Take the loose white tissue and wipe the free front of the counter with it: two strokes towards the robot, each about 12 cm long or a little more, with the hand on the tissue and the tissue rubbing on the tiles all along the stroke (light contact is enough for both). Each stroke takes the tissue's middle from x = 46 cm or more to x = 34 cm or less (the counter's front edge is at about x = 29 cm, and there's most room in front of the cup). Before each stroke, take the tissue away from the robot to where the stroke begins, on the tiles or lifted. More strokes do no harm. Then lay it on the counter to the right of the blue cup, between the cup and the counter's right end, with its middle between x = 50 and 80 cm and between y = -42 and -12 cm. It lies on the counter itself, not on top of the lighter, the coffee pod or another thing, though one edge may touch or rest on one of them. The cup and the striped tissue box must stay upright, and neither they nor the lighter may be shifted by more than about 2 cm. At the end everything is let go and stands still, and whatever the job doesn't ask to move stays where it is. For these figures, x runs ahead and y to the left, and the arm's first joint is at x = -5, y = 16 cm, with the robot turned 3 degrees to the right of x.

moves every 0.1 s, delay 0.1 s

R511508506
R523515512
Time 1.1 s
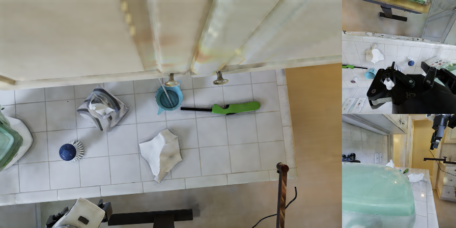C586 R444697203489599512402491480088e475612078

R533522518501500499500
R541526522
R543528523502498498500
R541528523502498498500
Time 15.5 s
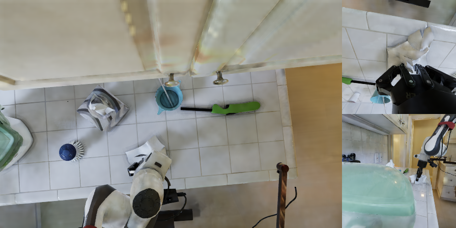C586 R482760229495598521403500478033e470612139

R502500448
R501499454
R501499460
R500499467
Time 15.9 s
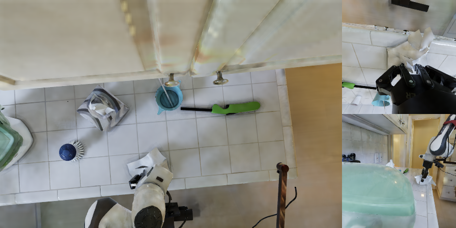C586 R483760217495598521403500478033e470610133

R500499470
R500499473
R500499473
R501499474
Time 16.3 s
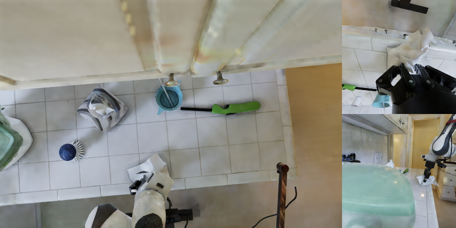C586 R483760213495598520403500477033e470609130

R501499473
R501499476
R500499479
R500498482
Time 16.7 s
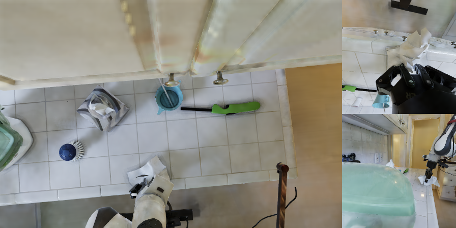C586 R484760210495598520403499477033e470608128

R500498484
R500498485
R500498486
R500498487
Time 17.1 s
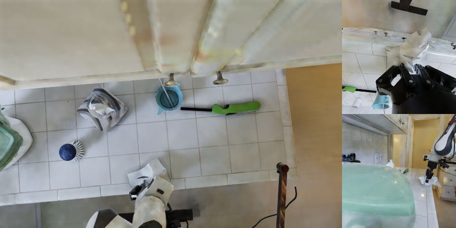C586 R483760209495598520403499477033e470608127

R500498491
R501498495
R501498500
R500498503
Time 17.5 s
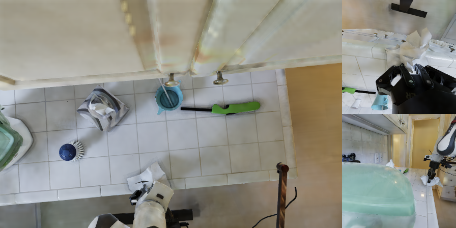C586 R484760205495598519403499476033e470607124

R500498505
R499498505
R499498505
R499498505
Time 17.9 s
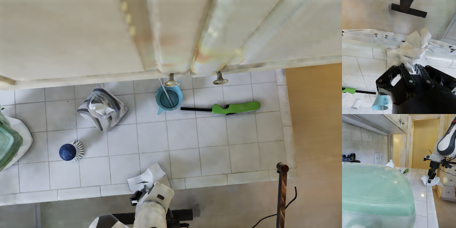C586 R484760205495598519403499476033e470607124

R499498505
R499499504
R498499503
R498500502
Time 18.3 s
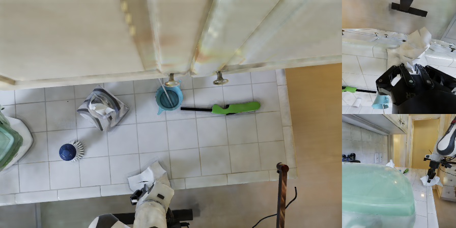C586 R484759206495598520403500476033e470607124

R499501500
hold
hold
hold
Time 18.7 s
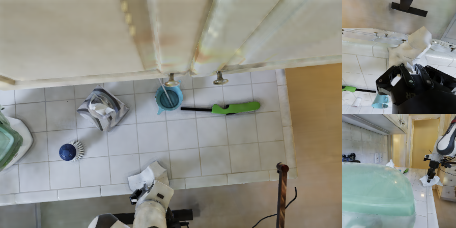C586 R484759206494598520403500476033e470607124

hold
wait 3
R500488501
R500475501
R513461513500502500490
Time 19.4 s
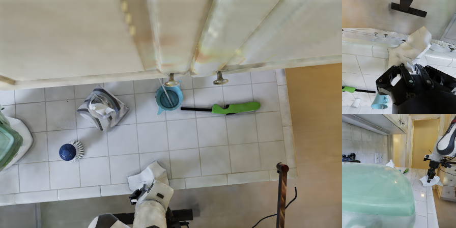C586 R483759206494598519403499475033e471607123

R526450525501503500490
R533451531502505499490
R535458533501506499490
R533468531500506499490
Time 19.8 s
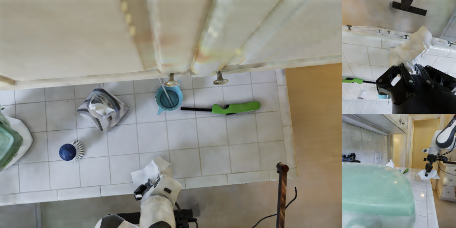C586 R489747213493598521403498476033e471606116

R523481521499505499490
R524486522499506498490
R527490525498508498490
R533490530498509498490
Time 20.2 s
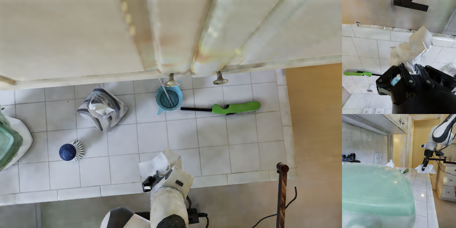C586 R496739221494597522402498481033e471606115

R528494525498507499490
R530496528498509499490
R532498530498510498490
R535498535499512498490
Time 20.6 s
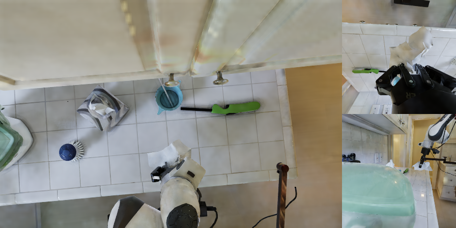C586 R503735227495597523401498487033e473607119

R529500528499509498490
R530503529499510498490
R532504530500512498490
R536503535500514498490
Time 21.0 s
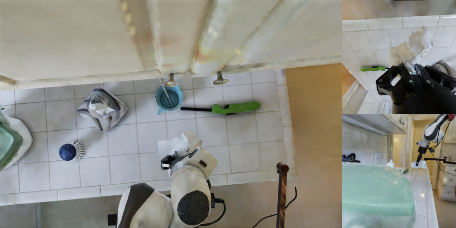C586 R511733235498597524400499495033e475608126

R529504528500511498490
R531505530501511498490
R532507532502513498490
R536506537503515498490
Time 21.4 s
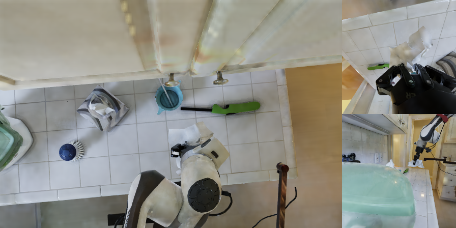C586 R520732244501597526400499507033e477610133

R530506530502512497490
R531507533503512497490
R533507535504513497490
R537507539505514497490
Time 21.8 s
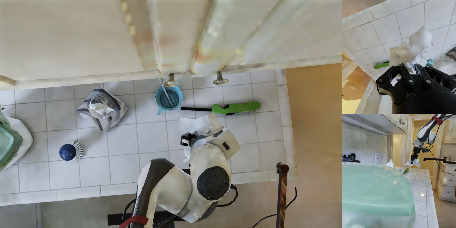C586 R528732252505596528402499519033e480613140

R530507532504511497490
R532508533504511497490
R533508536504512497490
R537507540505514497490
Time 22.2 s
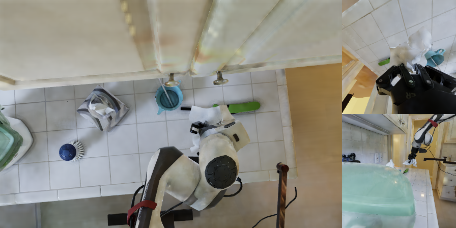C586 R536732260509595531404500529033e482617147

R530507533504511498490
R531508534504510498490
R532508536505511498490
R536507540506512498490
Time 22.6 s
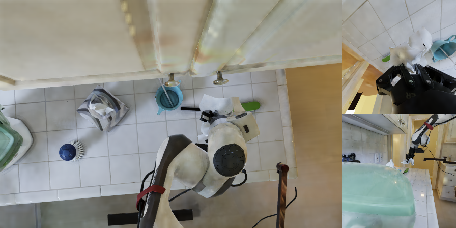C586 R543732267512594533407500537033e484620152

R530508534505510498490
R531509535505509499490
R532509538505509499490
R536508542505510499490
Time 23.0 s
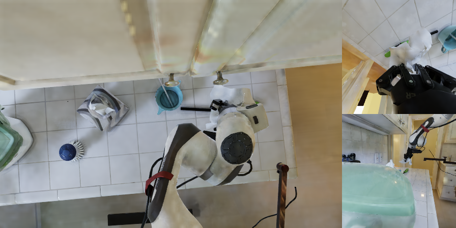C586 R551732275517592535410499544033e486625158

R529508534504508500490
R530510535503507500490
R531510536502506501490
R535509540502506501490
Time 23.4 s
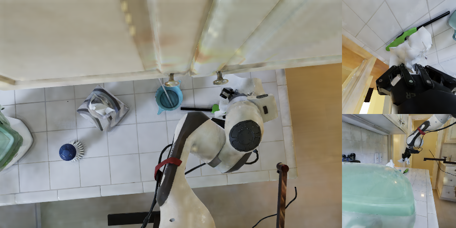C586 R561731284521590537413499550033e489633165

R528510533502505501490
R530511535501504501490
R531513537501503501490
R535512541
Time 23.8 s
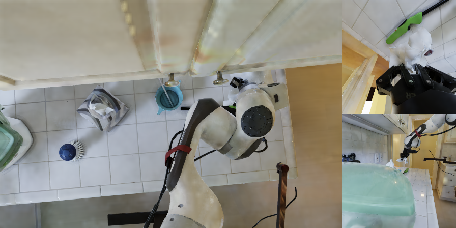C586 R568731293522590538415499552033e493641171

R529512533
R525526529501503501490
R520539525501503501490
R516540521501503502490
